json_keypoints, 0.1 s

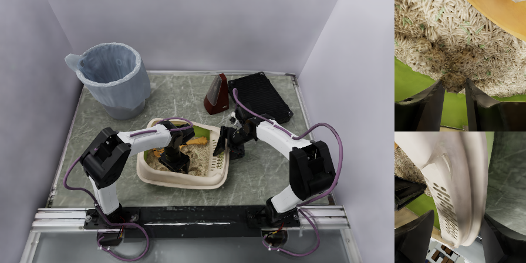R 229 -116 86, 4 53 -85, -9 -84 -53, 60. L 168 46 38, -15 -4 -99, 75 -65 -9, 29. Camera -177 8 946, 52 -3 -86, -1 -100 2
{"right": {"points": [224.7, -178.9, 188.2, 232.7, -81.7, 107.6, 225.9, -149.5, 65.1]}, "left": {"points": [186.6, 51.8, 156.0, 186.6, 30.3, 35.4, 149.5, 62.5, 39.7]}}

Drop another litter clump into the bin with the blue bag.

{"right": {"points": [224.5, -178.9, 188.1, 230.9, -98.4, 97.0, 227.4, -132.6, 75.6]}, "left": {"points": [190.3, 48.1, 206.2, 185.1, 31.2, 87.1, 170.0, 44.4, 87.6]}}
